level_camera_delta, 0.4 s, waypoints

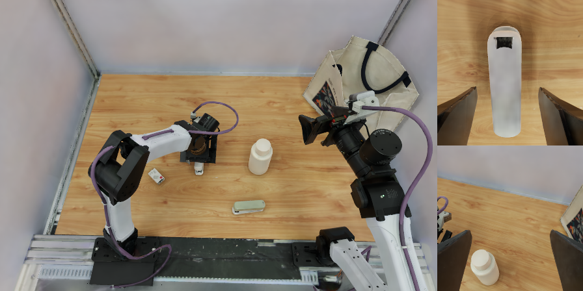R 248 594 438, -34 1 94, 94 5 33, 92. L -75 935 485, 2 94 35, 100 0 -5, 69. Camera 970, -1 86 50, 100 1 0

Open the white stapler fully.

R500500500 L506486509547497499499
